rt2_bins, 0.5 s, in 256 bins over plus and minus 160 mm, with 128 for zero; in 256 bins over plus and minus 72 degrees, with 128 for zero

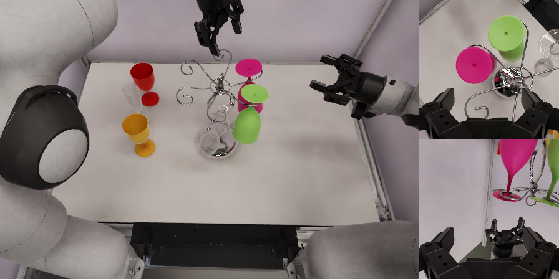R 453 -265 369, 42 91 2, -90 42 -9, 85. L 489 -19 432, -13 -32 -94, -79 60 -10, 85. Camera -98 9 947, 50 2 -87, 3 -100 -1

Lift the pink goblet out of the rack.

0 128 128 128 128 128 128 0 123 95 115 140 124 118 1
